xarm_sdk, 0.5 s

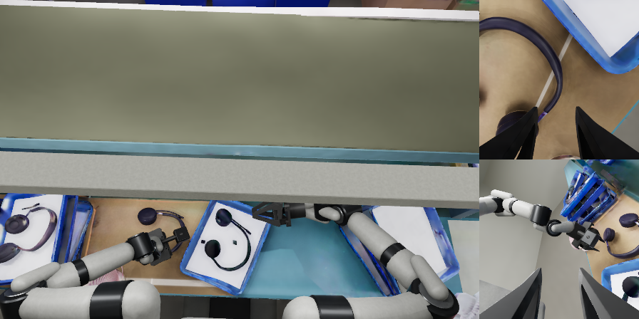R 333 -78 343, -11 99 -10, 60 -1 -80, 35. L 269 220 99, 8 -9 -99, -91 -42 -4, 35. Camera 61 -23 1298, 42 -1 -91, 2 -100 1
right.set_servo_cartesian([332.6, -78.1, 342.9, -96.9, -36.6, 10.6])
right.set_gripper_position(330)
left.set_servo_cartesian([269.0, 219.6, 99.4, -177.8, -6.8, -65.7])
left.set_gripper_position(331)

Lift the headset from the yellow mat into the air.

right.set_servo_cartesian([332.6, -78.0, 342.8, -96.9, -36.6, 10.6])
right.set_gripper_position(339)
left.set_servo_cartesian([271.0, 211.7, 28.9, -178.3, -6.6, -65.8])
left.set_gripper_position(342)
